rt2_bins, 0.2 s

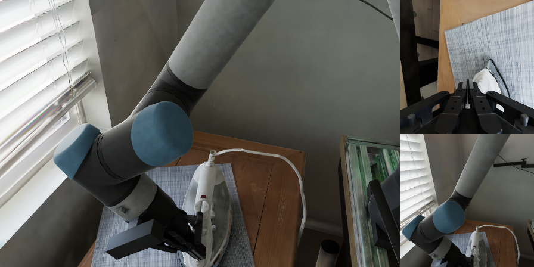R 359 124 90, -57 -16 -81, 80 14 -59, 1. Camera 245 485 621, 23 -78 -58, -96 -28 0

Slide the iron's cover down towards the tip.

0 128 129 127 128 128 128 255
